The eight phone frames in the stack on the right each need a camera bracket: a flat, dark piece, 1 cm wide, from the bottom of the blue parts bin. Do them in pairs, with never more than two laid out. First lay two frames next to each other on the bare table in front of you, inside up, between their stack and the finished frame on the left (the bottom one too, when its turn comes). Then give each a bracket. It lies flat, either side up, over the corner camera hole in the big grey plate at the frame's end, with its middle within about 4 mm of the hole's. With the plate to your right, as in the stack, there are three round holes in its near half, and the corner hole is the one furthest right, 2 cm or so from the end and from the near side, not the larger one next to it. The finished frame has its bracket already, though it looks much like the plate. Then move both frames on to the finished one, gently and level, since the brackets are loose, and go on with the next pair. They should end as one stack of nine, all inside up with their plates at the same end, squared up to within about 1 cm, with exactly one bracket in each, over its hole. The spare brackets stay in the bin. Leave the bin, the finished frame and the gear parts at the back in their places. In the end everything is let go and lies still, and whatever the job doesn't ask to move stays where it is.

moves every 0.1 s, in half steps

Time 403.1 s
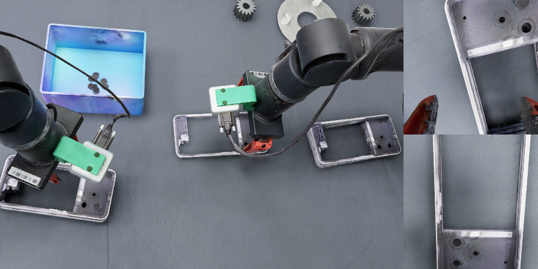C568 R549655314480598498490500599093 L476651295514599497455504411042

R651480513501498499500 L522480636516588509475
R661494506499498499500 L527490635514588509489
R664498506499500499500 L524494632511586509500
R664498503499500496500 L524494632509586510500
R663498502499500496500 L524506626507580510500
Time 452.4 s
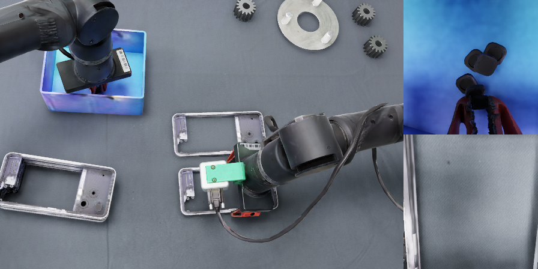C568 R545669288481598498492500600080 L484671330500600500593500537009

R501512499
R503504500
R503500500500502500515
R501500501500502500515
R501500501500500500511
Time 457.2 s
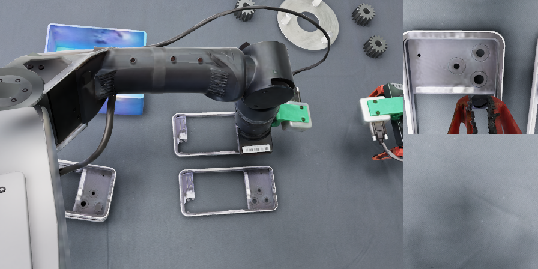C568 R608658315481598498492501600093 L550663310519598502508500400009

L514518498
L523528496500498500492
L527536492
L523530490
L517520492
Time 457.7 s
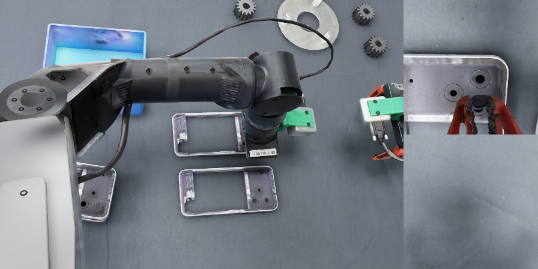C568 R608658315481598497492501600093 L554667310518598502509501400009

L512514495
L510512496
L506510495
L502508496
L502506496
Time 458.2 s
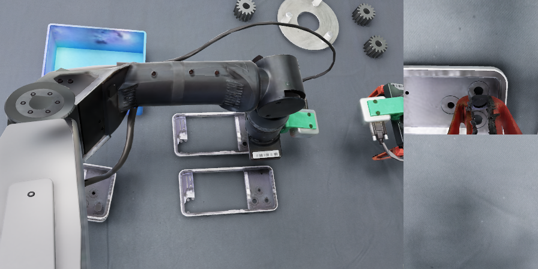C568 R608658315481598497492501600093 L556669310518598502508501400009

L500506497
L500504497
L500504497
L500504497
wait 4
L500500500500498500514
L500500500500498500510
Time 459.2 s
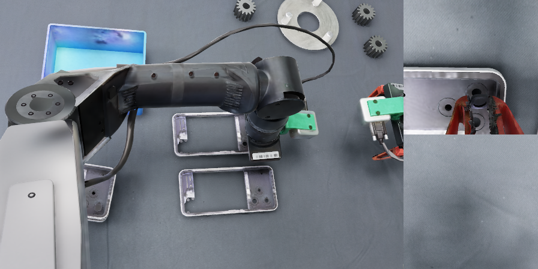C568 R608658315481598497492501600093 L556669310519598502509501400014

L500500500499500501507
hold
hold
hold
L500482500
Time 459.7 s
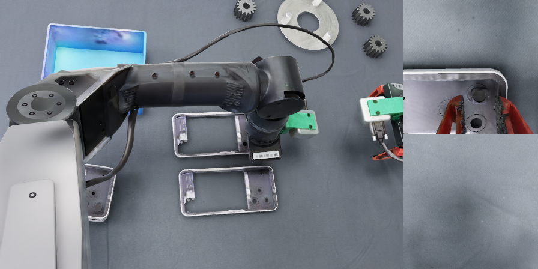C568 R608658315481598497492501600093 L556669310518598502509500400018

L500466500
L488428508503508500506
L472398514506518500506
L432404534511542506500
L391428552515562511500
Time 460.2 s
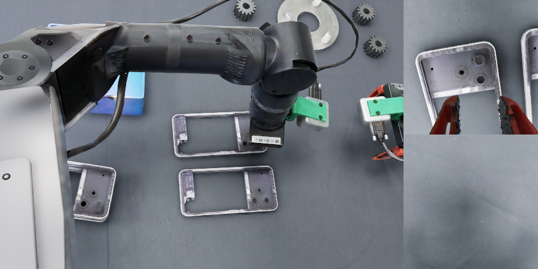C568 R608658315481598497492501600093 L550653312517598501485503401023

L368462559512568511500
L362484559512570511500
L361496558509570510500
L360498556508570512500
L359496559508570512500
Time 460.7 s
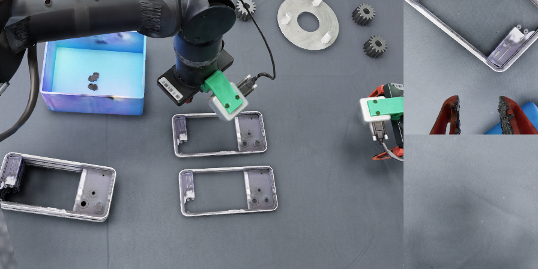C568 R608658315481598497492501600093 L521650324510600501423508437023

L361494558507570510500
L360494556505570509500
L361496555504570510500
L373512550504562510500
L386526543502556509500
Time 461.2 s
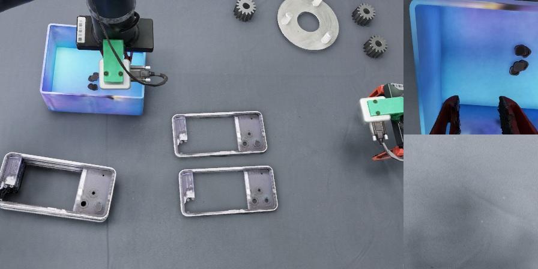C568 R608658315481598497492501600093 L493650336502600501400502494023

L425554527500534506500
L457578512498512504500
L487570498
L503548495
L509520498
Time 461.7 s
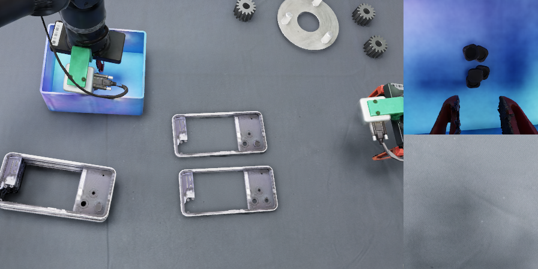C568 R608658315481598497492501600093 L481664339499600500400499510023

L504506502
hold
hold
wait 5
L503514500
L506528500
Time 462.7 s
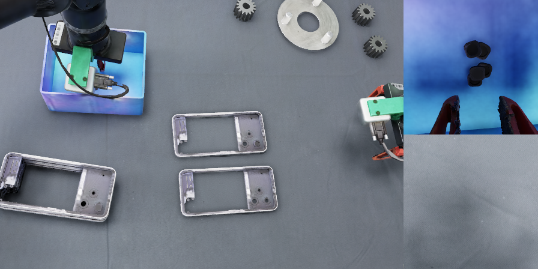C568 R608658315481598497492501600093 L482665340499600501401499510023

L506534497
L506532497
L501524499
L500518500
L500510500
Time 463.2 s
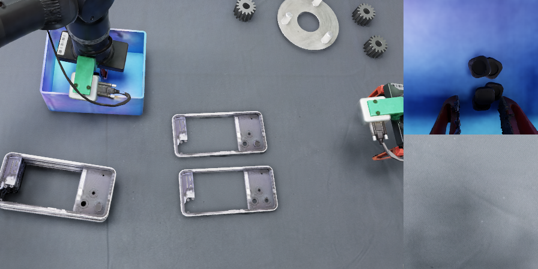C568 R608658315481598497492501600093 L482671340499600500401499510023

hold
L500502500500500500477
L500502500500500500477
L497502500500498500489
L496502498500498500493
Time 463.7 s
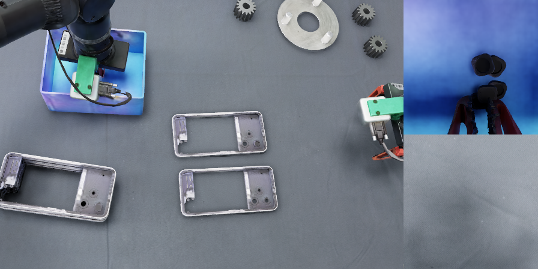C568 R608658315481598497492501600093 L483671340499600500401499511009

L497502497500500500493
L499502499500500500493
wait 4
L500492500
L501484501
L500474503
L503464503
L497468505
L495476507
L497484505
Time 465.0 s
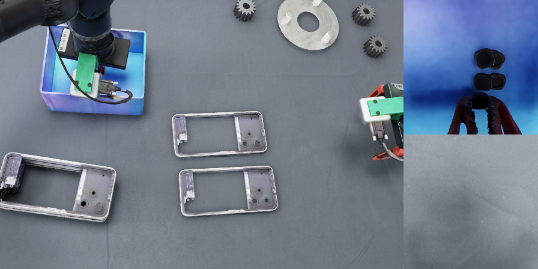C568 R608658315481598497492501600093 L483669340499600501401499511009

L498486504
L498486504
L498486504
L498490504
L500494503
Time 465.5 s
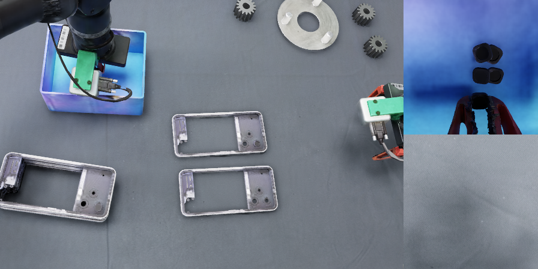C568 R608658315481598497492501600093 L483667340499600501401499511009

hold
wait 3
L500482500
L500464500
L506426495501492499493
L513400488501486499493
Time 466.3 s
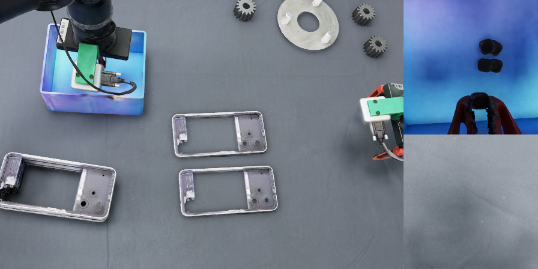C568 R608658315481598497492501600093 L485658339500600500400500506009

L545418457502462496493
L572450430502440493493
L593486403496434490493
L596500395496430490493
L599506392495428491493
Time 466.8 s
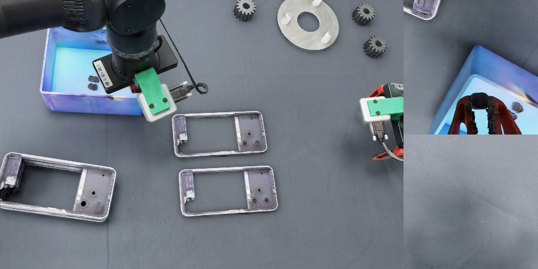C568 R608658315481598497492501600093 L503648321506600502416506446009

L601508391493428490493
L604506394491428490493
L609506391489430488493
L614506390489432488493
L612506389489434488493
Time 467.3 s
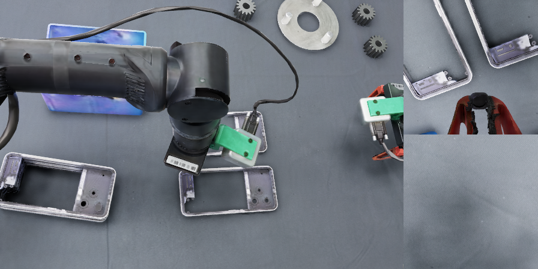C568 R608658315481598497492501600093 L524648299513599502468506405009

L614522403491444490493
L617536414491452490493
L605556438491472492493
L594564458493490495493
L563554481496494498493
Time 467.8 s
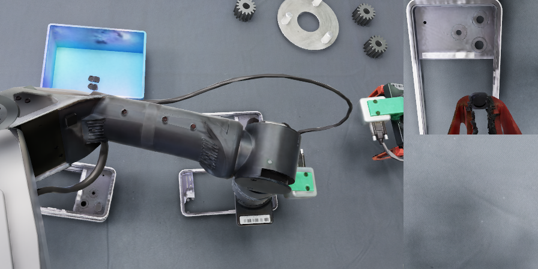C568 R608658315481598497492501600093 L547657283518598503506502400009

L542540490
L520520495
L509510498
L506504497
L506504497
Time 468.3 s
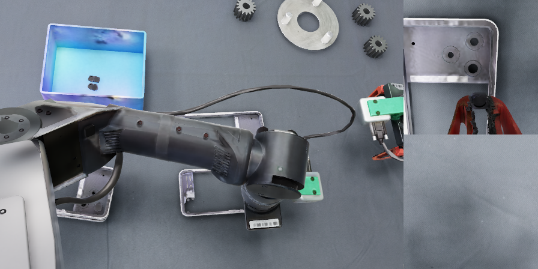C568 R608658315481598497492501600093 L551662282519598502508501400009

L506504497
L504502496
hold
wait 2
L510510502
L518518502
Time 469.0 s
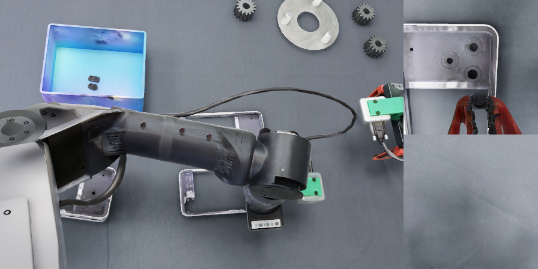C568 R608658315481598497492501600093 L553663282519598502508501400009

L531526502
L535528501499498499493
L530522500
L521516500
L514510501
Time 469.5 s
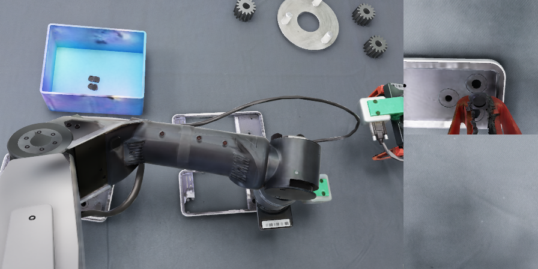C568 R608658315481598497492501600093 L558669283518598502509500400009

L511508501
L507504499
hold
hold
hold
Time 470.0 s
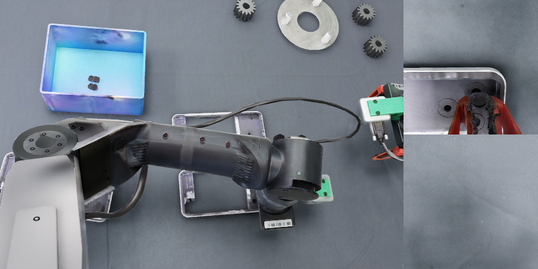C568 R608658315481598497492501600093 L559669283518598502509500400009

L503498500
L500496500
L500496500
L501496501
L501496501
L501496501
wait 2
L497498503
L496498504
L491498505
L490498507
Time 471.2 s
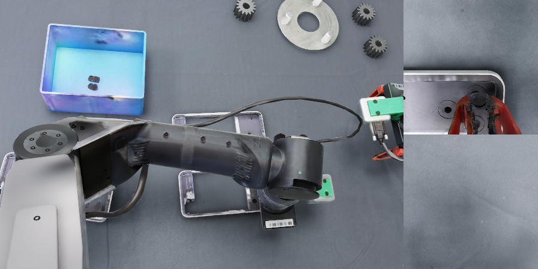C568 R608658315481598497492501600093 L560669283519598502508500400009

L491500505
L493500504
L494500503
L494500503
L494500503
L494500503
hold
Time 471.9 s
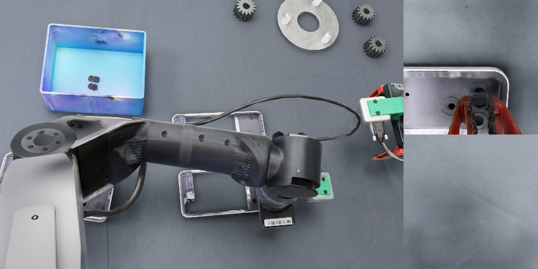C568 R608658315481598497492501600093 L559669284519598502509500400009

hold
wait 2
L500500500500500500514
L500500500500500500511
L500500500500500500508
hold
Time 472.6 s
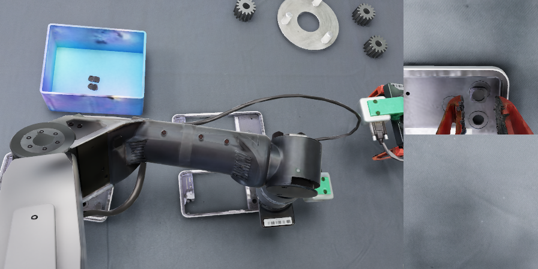C568 R608658315481598497492501600093 L559669284519598502509500400018

hold
hold
L500488500
L500476500
L487468506500500500540
L474464513501500501540
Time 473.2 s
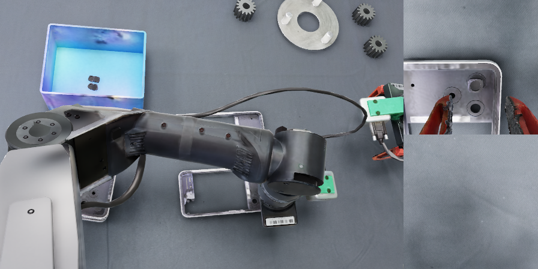C568 R608658315481598497492501600093 L559665283519598501508500400032

L455480522501498501540
L448498525503498500540
L454508520500498500531
L465506512499498501515
L484502506
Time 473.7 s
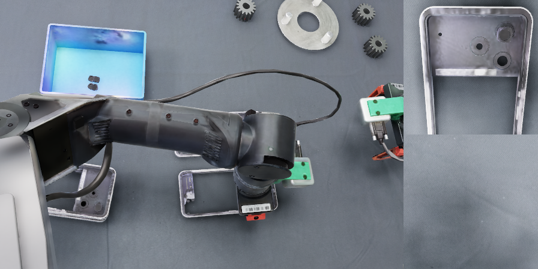C568 R608658315481598497492501600093 L549663288518598502509500400093

L494500503
hold
hold
L497512500
L493526498501498499500
L490538495
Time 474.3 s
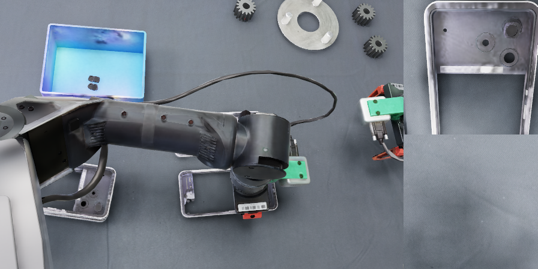C568 R608658315481598497492501600093 L548665288519598503509501400093

L492546491
L495538494
L496528498
L499516499
L499508499
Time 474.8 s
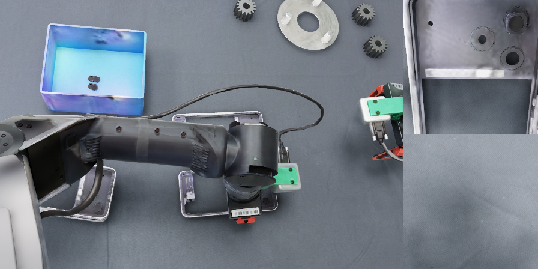C568 R608658315481598497492501600093 L547670287519598503509501400093

L499506499
L499506499
L499506499499498501475
L499506499499498501475
L499504499499498501485
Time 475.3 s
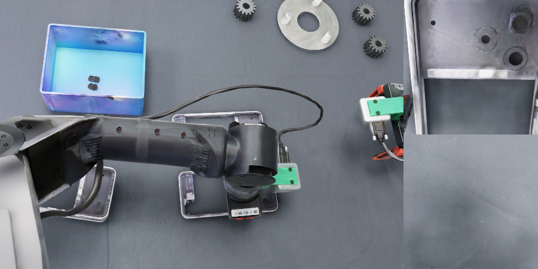C568 R608658315481598497492501600093 L547671287519598503509501400081

L500504500499500501489
L501504499499500501489
L500504500500498500489
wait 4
L500492500
L500482500
L500456500
L501432501
L498414507
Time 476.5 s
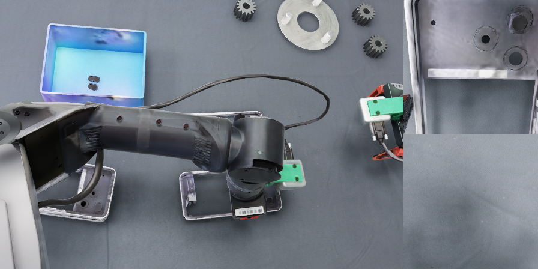C568 R608658315481598497492501600093 L547664287519598501511499401081

L491414508504504499490
L463428504504508499490
L435444502504508499490
L405468499503508500490
L391484498503510500490
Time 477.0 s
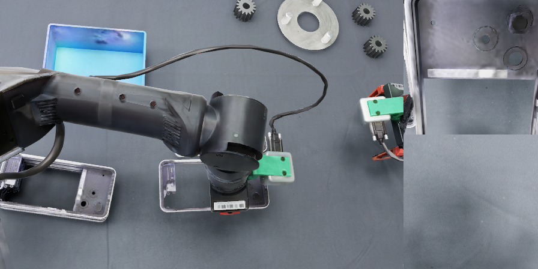C568 R608658315481598497492501600093 L537652286519598501505500400081

L386494495501510501490
L384496494501508501490
L387494494503508500490
L386494492503508500490
L389494492501506501490
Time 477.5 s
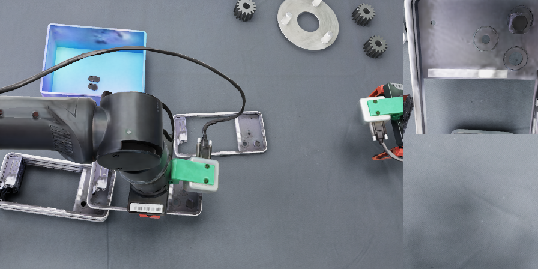C568 R608658315481598497492501600093 L511653284519598499494500400081

L394494493500506500490
L414492494
L428492497503502500490
L452492500
L470492500
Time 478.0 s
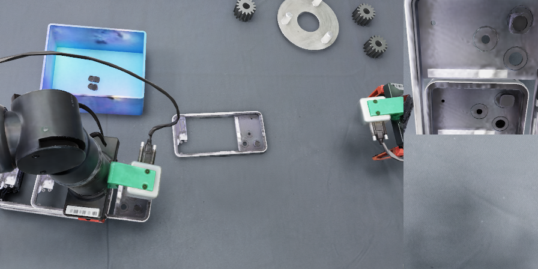C568 R608658315481598497492501600093 L492653282518598497489499401080

L489492502
L497492503
L503492503
L501492501
L501492501
L503492503
L503494503
